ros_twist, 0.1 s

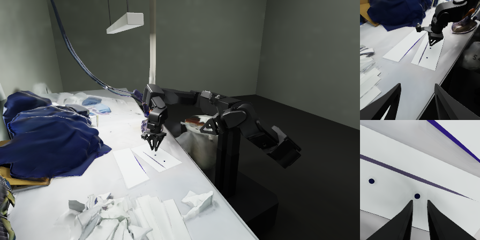R 600 48 42, 15 7 -99, 47 -88 1, 20. L 522 365 251, 38 -77 -51, -90 -44 0, 50. Base. Camera 1052 998 585, -51 -79 -34, -84 54 0

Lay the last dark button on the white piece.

right_twist: {linear: {x: 0.004, y: 0.008, z: 0.036}, angular: {x: 0.03, y: -0.04, z: 0.00}}
right_gripper: {position: 0.022}
left_twist: {linear: {x: 0.000, y: 0.000, z: 0.000}, angular: {x: 0.00, y: 0.00, z: 0.00}}
left_gripper: {position: 0.050}
cmd_vel: {linear: {x: 0.000, y: 0.000}, angular: {z: 0.00}}
